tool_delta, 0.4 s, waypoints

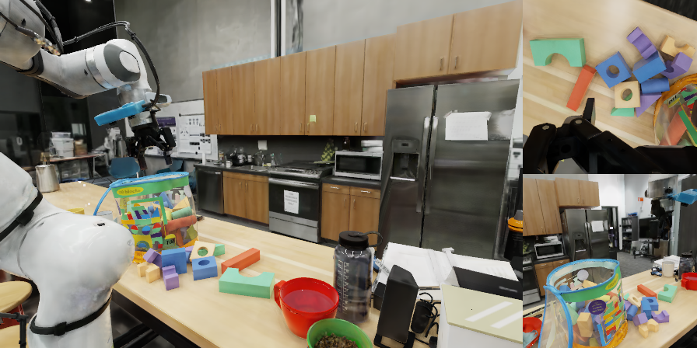R -304 96 750, 20 98 -1, -94 19 30, 88. Camera 457, 0 16 99, 100 2 0

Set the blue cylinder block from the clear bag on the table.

R396605495489502474500
